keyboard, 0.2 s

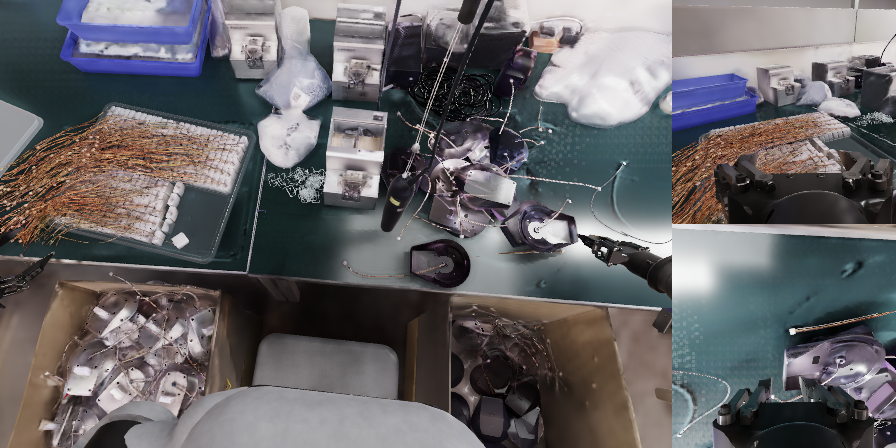R 556 824 270, -19 75 64, -98 -22 -4, 30. L -583 726 227, 54 28 80, 83 0 -56, 88. Camera 890, 0 94 34, 100 0 0

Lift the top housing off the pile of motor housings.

R> a1 f3 w3 x1
